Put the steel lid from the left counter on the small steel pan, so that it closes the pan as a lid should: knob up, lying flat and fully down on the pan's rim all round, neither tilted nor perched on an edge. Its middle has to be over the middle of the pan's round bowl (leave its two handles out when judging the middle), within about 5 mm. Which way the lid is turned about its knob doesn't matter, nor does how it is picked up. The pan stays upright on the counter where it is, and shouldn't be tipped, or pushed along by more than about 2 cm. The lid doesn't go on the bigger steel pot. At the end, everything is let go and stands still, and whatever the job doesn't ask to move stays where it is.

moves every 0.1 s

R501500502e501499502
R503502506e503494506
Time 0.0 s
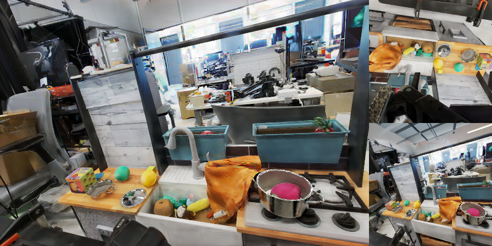C518 R447470312496597526401492514088e387416193

R506504514499501499500e507488514
R511507525498502499500e512480525
R515510536496502499500e518472538
R518514547495503499500e524466551
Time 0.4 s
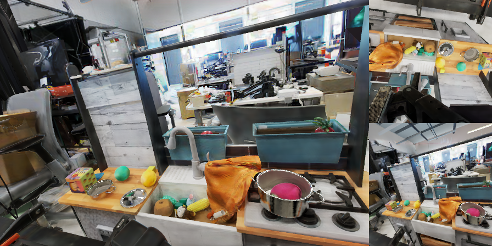C518 R449473316497597525401493515088e388414196

R520519557494503498500e529462564
R521525567493503498500e533462576
R521534574492503498500e536464587
R520543580492502498500e538469597
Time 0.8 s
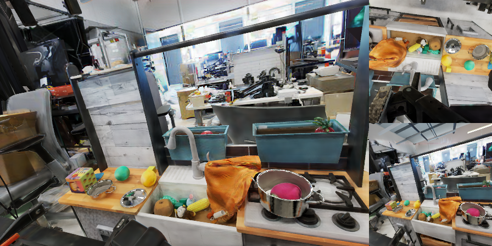C518 R453482334501598520402497517088e397404215

R518554584492502498500e539477605
R514565587492502498500e538487612
R509576588492501499500e537498616
R504586587493501499500e535510618
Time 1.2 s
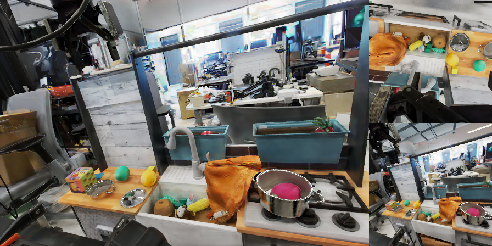C518 R455501356504599513401501517088e406399244

R498596584494500500500e533522618
R492604578494500500500e530533614
R487610570495500501500e525544609
R482613562495500501500e520553602
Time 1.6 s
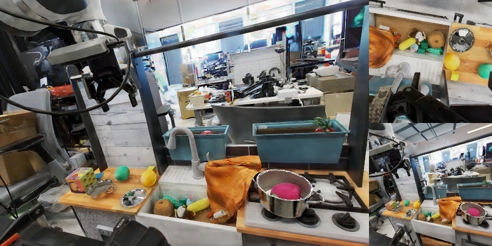C518 R452528373504600507401503515088e412405271

R478614554496501501500e516559594
R474613545497501502500e512564584
R473609536498501502500e509566573
R473602528498501502500e506566563
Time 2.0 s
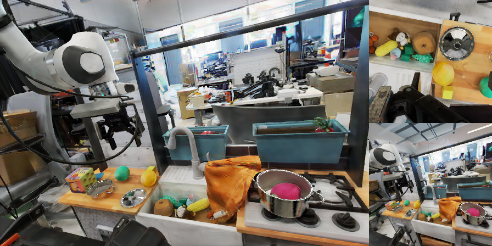C518 R441566383502600501401502513088e416423298

R474592521e504562552
R476580516499502502500e502557542
R480566513e501549532
R485550511e500539524
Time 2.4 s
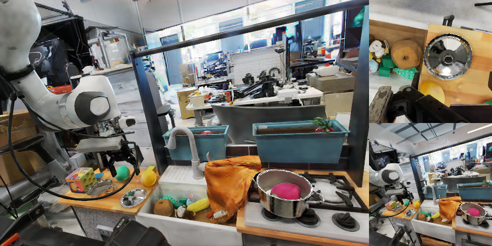C518 R433591384500600499401501513088e416438310

R491532511501502501500e500527516
R496516511e500516509
R499504511
R500499511
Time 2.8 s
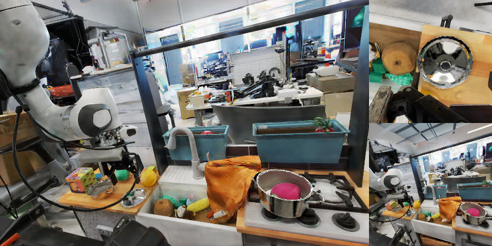C518 R432597385500600499401500513088e416444313

R500498509
R500498508
R499499507
R499500505
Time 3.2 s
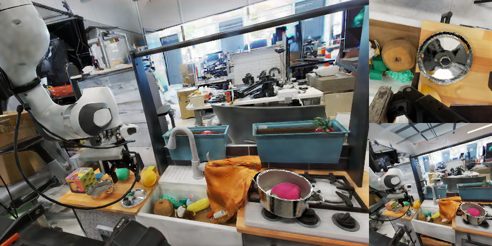C518 R432596386500600500401500514088e416444313

R499501503
hold
hold
hold
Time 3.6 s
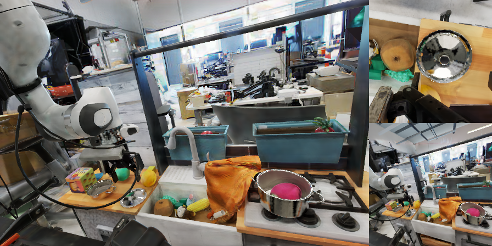C518 R432597387500600500401500515088e416444313

hold
hold
hold
R502509498499500500460
R503517496499500500460
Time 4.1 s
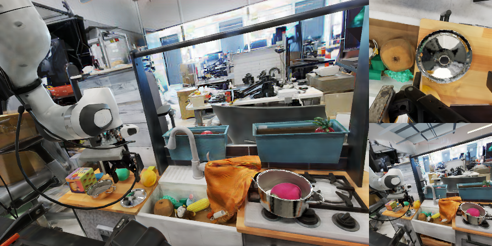C518 R431598387500600500401500515080e416445314

R504523495499500500461
R505524496500500500471
R506521498501500500481
R507516500502500499491
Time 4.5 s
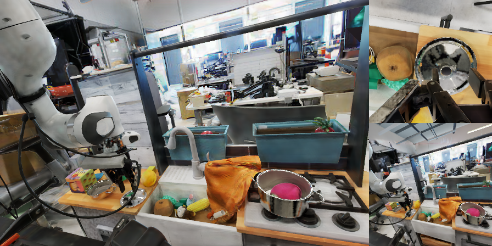C518 R431604385499600498401500515045e417449316

R507513501
R506510502
R506510502
R506510502
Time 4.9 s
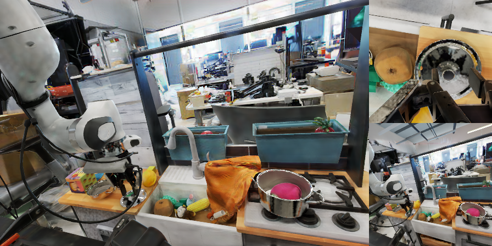C518 R432607385499600499401500515045e417451316

R506510502
R505507502
R505504502
R505502502
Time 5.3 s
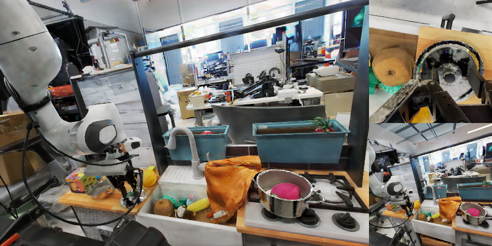C518 R432609385500600499401500515045e417453317

R505500502
R505500501
R505500500
R503501500
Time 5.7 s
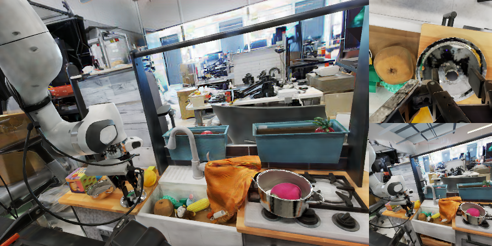C518 R433609385500600500401500516045e417453317

R502501499
hold
hold
hold
hold
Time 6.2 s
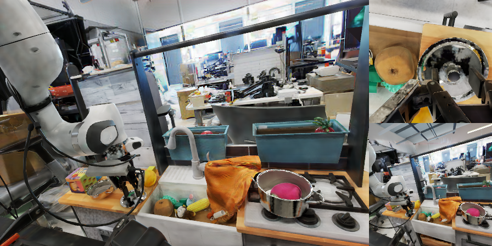C518 R433609385500600500401500516045e418454317

R500500500499499500486
R500500500499499500486
R500500500499499500460
R500500500499499500468
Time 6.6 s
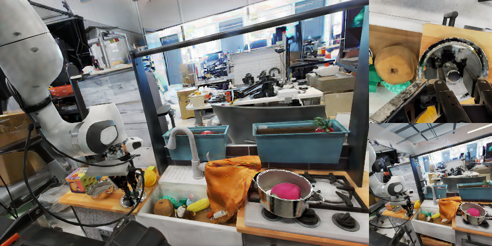C518 R433609385500600500401500515026e418454317

R500500500499499500469
R500500500499500500478
R500500500499500500482
R500500500499500500482
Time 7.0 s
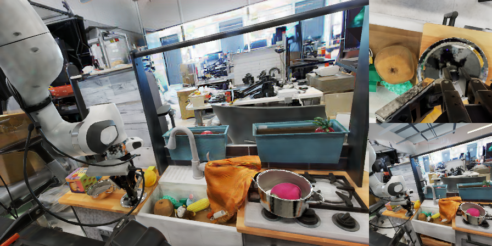C518 R433609385500600500401500515017e418454317

R500500500500500500482
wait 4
R500487499
R500474499
R500456499
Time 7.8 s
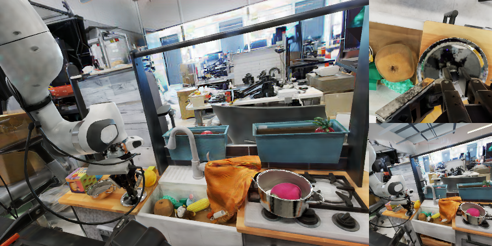C518 R433609386500600500401500514017e418453317

R499440497
R495438495
R490442492
R476458495
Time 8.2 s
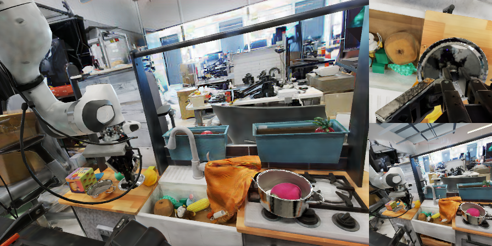C518 R433593390500600501401500514017e416444313

R463473499
R456484503
R452490506
R452492509
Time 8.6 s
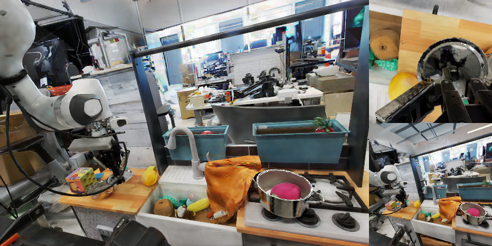C518 R421589392500600500401500513017e411440312

R457492512
R458492516
R460493517
R462496517
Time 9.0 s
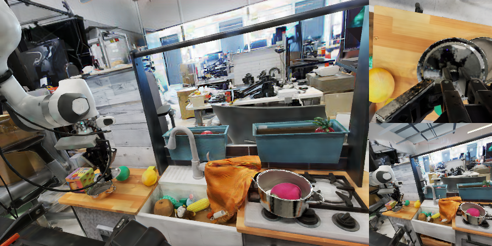C518 R410587395500600500401500513017e405440313

R472498513
R477500512
R481501511
R482501510
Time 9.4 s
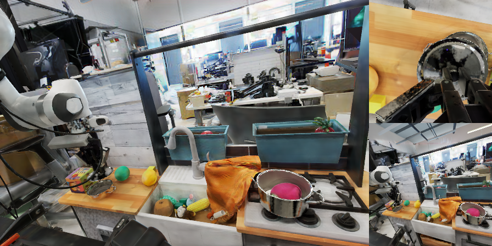C518 R402587399500600500401500513017e401442314

R483501509
R484501508
R486500507
R487500506
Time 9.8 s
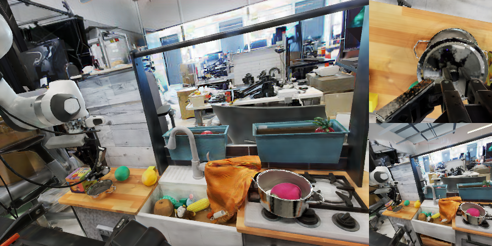C518 R397587401500600500401500513017e399443314

R488500506
R488500505
R490500505
R492500503
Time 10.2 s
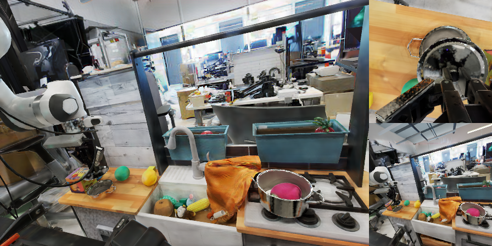C518 R395587402500600500401500513017e398444315

R494500502
R496500501
R497499501
R497499501
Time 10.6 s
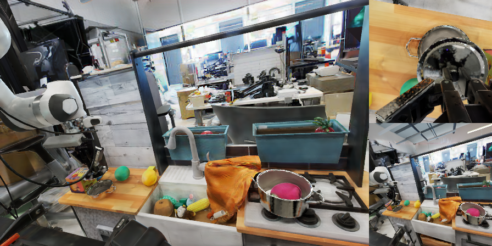C518 R394587403500600500401500513017e398444315

R497499501
R498500500
hold
hold
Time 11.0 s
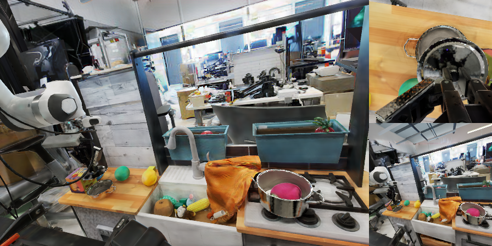C518 R393587403500600500401500515017e398444315

hold
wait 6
R501511496
R503520492
R503522491
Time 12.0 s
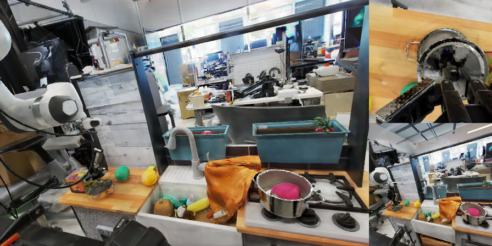C518 R394589401500600499401501515017e398445315

R503524494
R502522497
R501520499
R501517501
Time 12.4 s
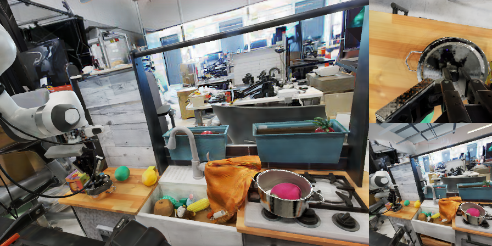C518 R395596399501600498401501515017e398449317

R501514502
R501510503
R501509504
R500509504
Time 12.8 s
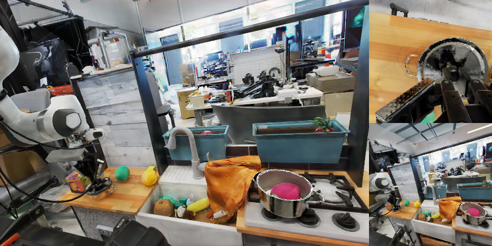C518 R395599398501600498401501515017e397451318

R500510505
R500510504
R500507504
R500505504
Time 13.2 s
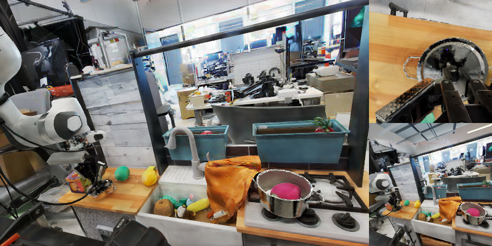C518 R395601398501600498401501515017e397453318

R500502505
R500501505
R500501504
R500501504
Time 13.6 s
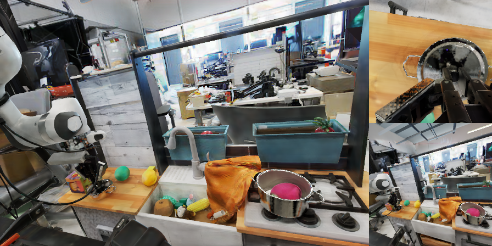C518 R395601399501600499401501515017e397453318

R500502502
hold
hold
hold
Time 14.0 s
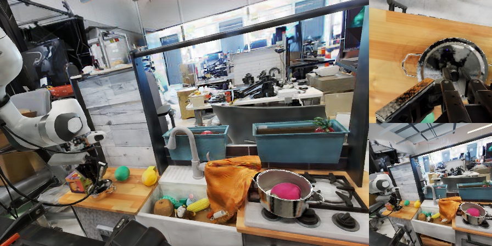C518 R395602399501600500401501515017e397453319

hold
hold
hold
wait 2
R499499500499500501519
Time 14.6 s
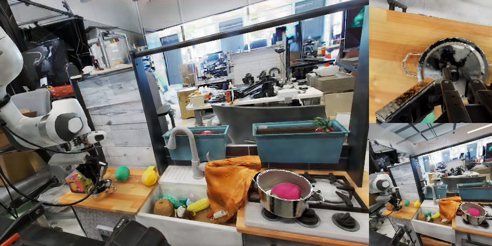C518 R395602399500600500401500515017e398454319

R499499500499500501519
R500498500499500501532
R500496500499500500524
R500485500499500500527
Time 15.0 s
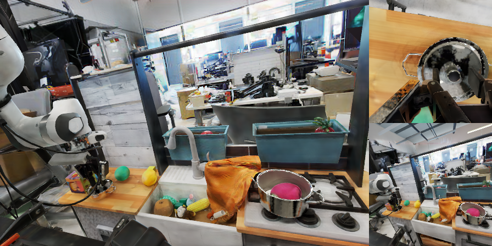C518 R395602400500600500401500514048e398453318

R499474500499500500517
R499455500499500500527
R499440496498500500518
R500431491498500500525
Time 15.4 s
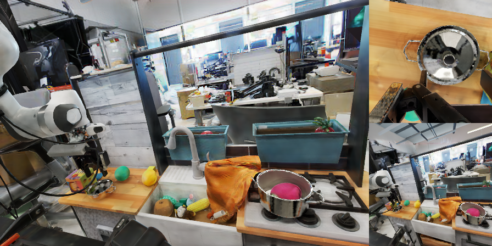C518 R395592403500600502401499514077e398448316

R500429487497500500515
R500448484497500500506
R500469483497500500500
R500487483497500500500
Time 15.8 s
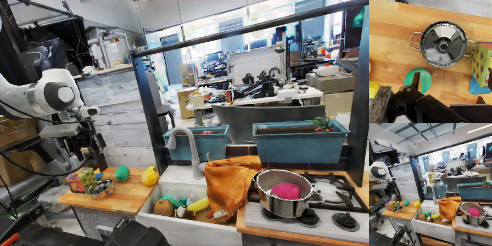C518 R395577403500600502401499514088e399438311

R500497484497501500500
R499499487
R499498490
R499496493
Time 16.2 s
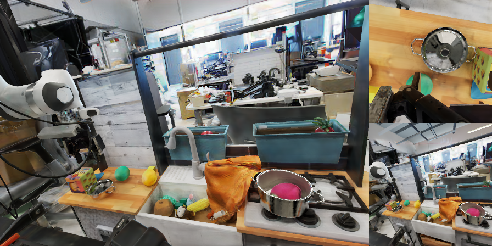C518 R395578401500600501401499514088e399437311

R499495495
R499495497
R499497498
hold
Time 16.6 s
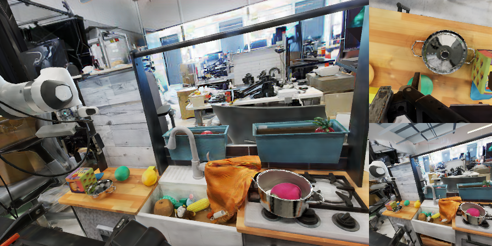C518 R395577400499600500401500514088e399436310

hold
hold
hold
R500501502
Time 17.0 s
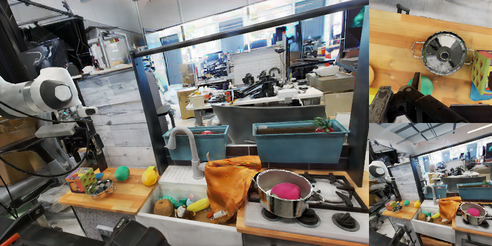C518 R395577399499600499401499515088e399436310

R500501502
R501501502
R501501502
R501501502
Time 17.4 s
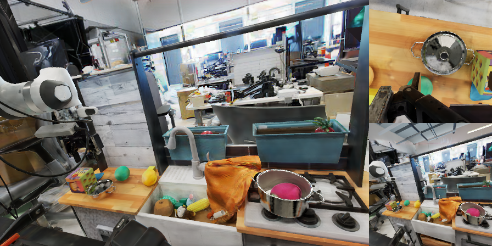C518 R395577399499600499401499515088e399436310

R501501502
R501501502
R501501502
R501501502
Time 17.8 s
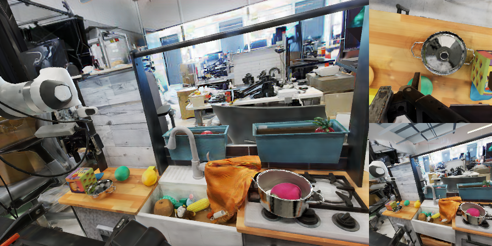C518 R395577399499600499401499515088e399436310

R501501502
R501501502
R500501502
R500501502
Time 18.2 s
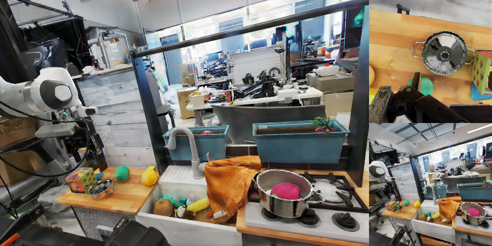C518 R395577399500600499401500515088e399436310

R500501502
R500501502
R500501502
done
